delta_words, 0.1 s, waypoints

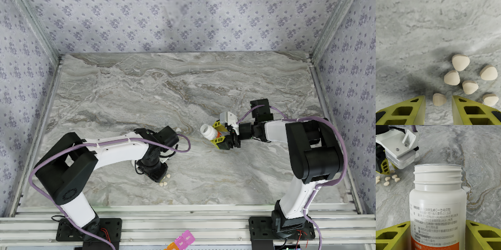R 83 878 463, -94 35 5, 6 1 100, 42. L -126 947 345, -1 100 -2, 81 0 -59, 21. Camera 963, -1 87 50, 100 1 0

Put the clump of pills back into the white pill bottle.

R near 1 tipaway 0 close 42 L right 1 up 1 away 1 tipaway 0 close 1
